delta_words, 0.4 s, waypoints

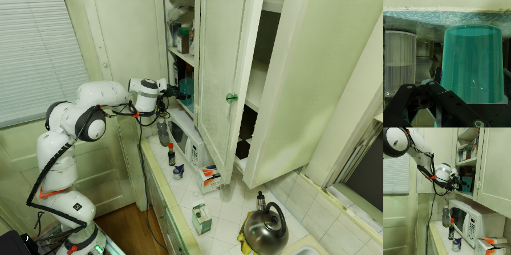R -24 572 1119, 85 34 40, -43 0 90, 74. Camera 1006, 0 59 81, 100 -1 0

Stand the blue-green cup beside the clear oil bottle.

R left 67 down 12 near 32 ccw 2 close 39
